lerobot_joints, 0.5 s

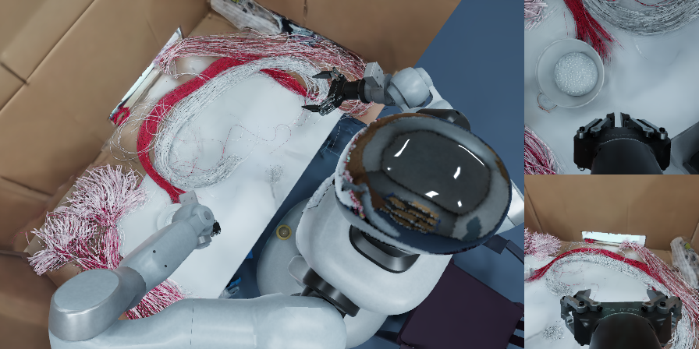R joints -107 82 74 136 13 -33 -47, 303 -317 232, 80 24 -56, 27 -96 -2, 101. L joints -44 -58 120 -113 -131 23 -31, 317 180 49, 0 1 -100, -56 -83 -1, 12. Camera 108 173 1230, 15 -20 -97, -82 -57 -1
{"right_j1.pos": -106.8, "right_j2.pos": 81.7, "right_j3.pos": 73.6, "right_j4.pos": 136.0, "right_j5.pos": 13.4, "right_j6.pos": -33.4, "right_j7.pos": -47.4, "right_grip.pos": 100, "left_j1.pos": -44.0, "left_j2.pos": -58.0, "left_j3.pos": 119.7, "left_j4.pos": -113.3, "left_j5.pos": -130.6, "left_j6.pos": 23.0, "left_j7.pos": -31.2, "left_grip.pos": 12}

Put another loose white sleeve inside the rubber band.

{"right_j1.pos": -106.8, "right_j2.pos": 81.7, "right_j3.pos": 73.6, "right_j4.pos": 136.0, "right_j5.pos": 13.4, "right_j6.pos": -33.4, "right_j7.pos": -47.4, "right_grip.pos": 100, "left_j1.pos": -31.3, "left_j2.pos": -73.1, "left_j3.pos": 99.4, "left_j4.pos": -105.1, "left_j5.pos": -158.9, "left_j6.pos": 9.5, "left_j7.pos": -52.6, "left_grip.pos": 12}
